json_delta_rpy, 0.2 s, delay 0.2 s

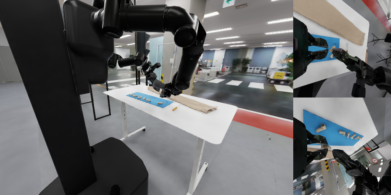R 431 -163 83, 49 76 -42, 60 4 80, 15. L 440 -117 103, -3 -61 -80, -99 -6 9, 7. Camera -281 -703 361, 66 67 -33, 71 -70 0

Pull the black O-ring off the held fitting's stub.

{"right": {"grip": 0.00}, "left": {"position": {"x": 4.3, "y": -4.2, "z": -26.9}, "rotation": {"roll": 1.4, "pitch": -0.9, "yaw": -1.8}, "grip": 0.05}}
